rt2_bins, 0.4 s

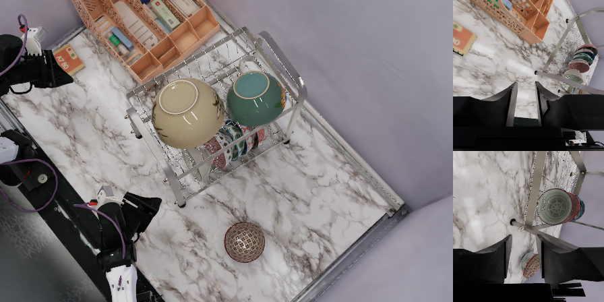R 202 -96 134, 63 41 -66, 70 7 71, 44. L 250 324 241, 75 -5 -65, 41 -74 54, 35. Camera 222 -401 1592, 16 19 -97, 75 -66 0

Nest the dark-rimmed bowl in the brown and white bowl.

0 162 152 134 99 102 137 122 128 128 128 128 128 128 148
